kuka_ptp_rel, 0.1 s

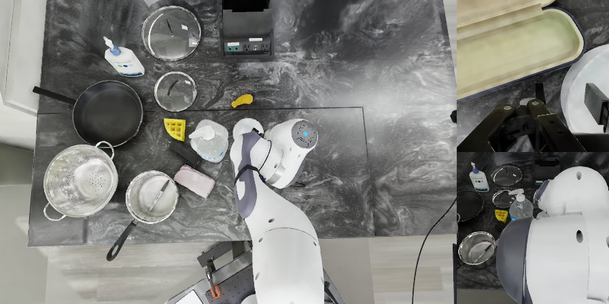R joints -18 26 -17 -117 31 144 5, 522 -328 52, 17 11 -98, 88 42 20, 40. Camera 453 -150 957, 12 -7 -99, -52 -85 0

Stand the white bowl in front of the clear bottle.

PTP_REL {A1 -0.01, A2 0.24, A3 0.08, A4 0.06, A5 0.09, A6 0.25, A7 0.01}
GRIP(39.8)
